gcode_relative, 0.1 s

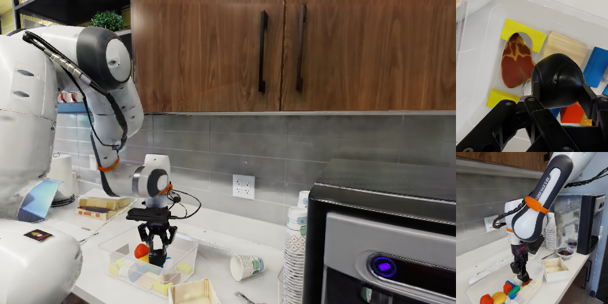R 455 204 115, -2 -1 -100, -41 91 0, 43. Camera -71 -420 562, 84 53 -12, 54 -84 2

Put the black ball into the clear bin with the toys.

G91 G1 X-0.1 Y-0.2 Z-7.7 A0.0 B0.0 C0.0 S3.8
